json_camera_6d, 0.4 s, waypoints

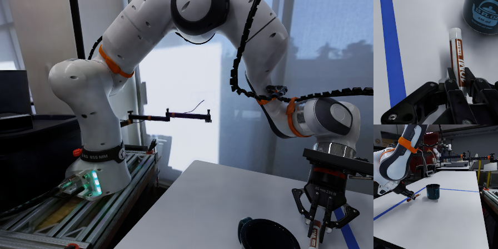R 298 254 421, -41 86 -29, -78 -18 59, 17. Camera 400, -1 -96 -28
{"arm": {"position": [0.298, 0.254, 0.421], "rotation": [-0.461, -0.474, -0.750, -0.784, -0.177, 0.595], "gripper": 0.017}}

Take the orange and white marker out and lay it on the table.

{"arm": {"position": [0.305, 0.266, 0.427], "rotation": [-0.478, -0.449, -0.755, -0.785, -0.167, 0.596], "gripper": 0.000}}
